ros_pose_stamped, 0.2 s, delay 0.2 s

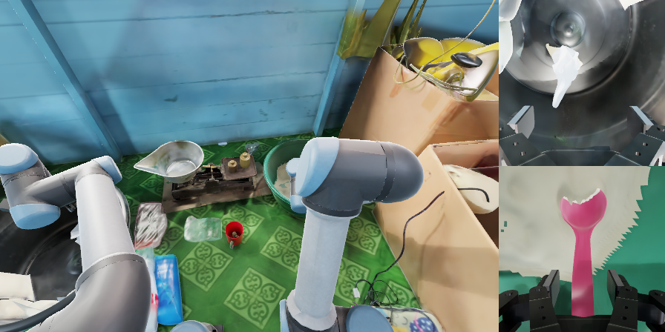R 526 -296 145, 8 -57 -82, 10 -81 57, 45. L 376 678 362, 15 31 -94, 5 94 33, 85. Camera -43 71 1008, 66 -4 -75, -4 -100 1
right_pose: {position: {x: 0.5264, y: -0.2959, z: 0.1451}, orientation: {x: 0.952, y: 0.059, z: 0.024, w: 0.299}}
right_gripper: {position: 0.0453}
left_pose: {position: {x: 0.3761, y: 0.6784, z: 0.3618}, orientation: {x: 0.039, y: 0.983, z: 0.163, w: 0.069}}
left_gripper: {position: 0.0847}

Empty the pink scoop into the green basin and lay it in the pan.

right_pose: {position: {x: 0.5264, y: -0.2995, z: 0.1390}, orientation: {x: 0.953, y: 0.058, z: 0.023, w: 0.298}}
right_gripper: {position: 0.0053}
left_pose: {position: {x: 0.3761, y: 0.6784, z: 0.3617}, orientation: {x: 0.039, y: 0.983, z: 0.163, w: 0.069}}
left_gripper: {position: 0.0849}
